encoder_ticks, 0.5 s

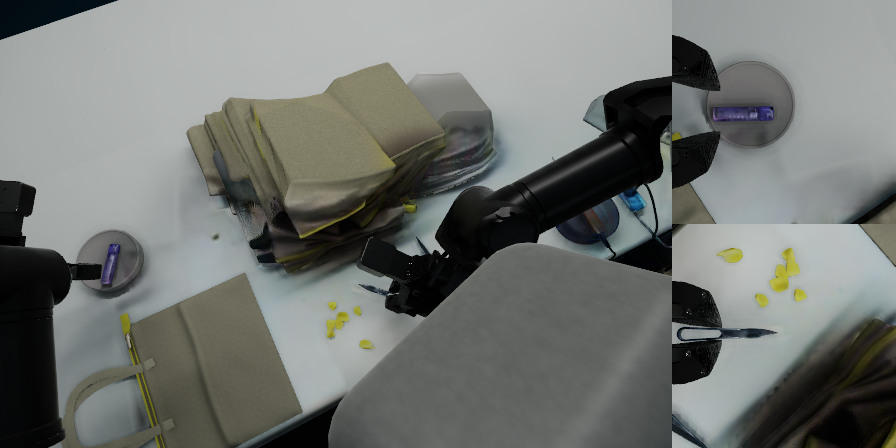R joints 106 -128 -69 -133 -110 34 -55, 240 -102 54, 19 17 -97, 68 -73 1, 12. L joints -40 40 -27 -82 -25 77 -75, 526 401 106, 22 -13 -97, -50 -87 0, 41. Camera 158 59 860, 31 -15 -94, -44 -90 0
3254,588,1264,539,796,2438,1417,12,1597,2501,1741,1112,1768,2923,1191,41

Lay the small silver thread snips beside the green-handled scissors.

3246,593,1260,528,786,2440,1414,0,1597,2501,1741,1112,1768,2923,1191,43
